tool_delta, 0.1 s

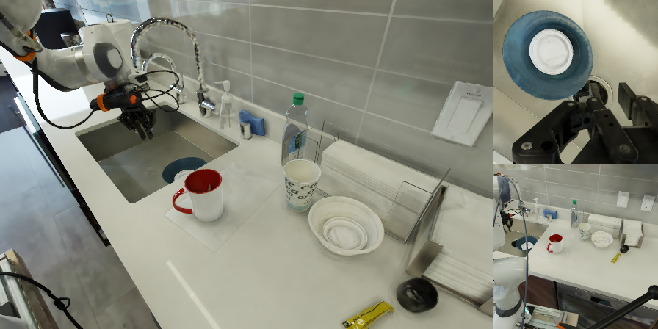R -368 450 760, 15 99 -2, -98 16 14, 26. Camera 497, -2 62 79, 100 4 0

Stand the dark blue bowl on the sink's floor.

R501502504498500498499
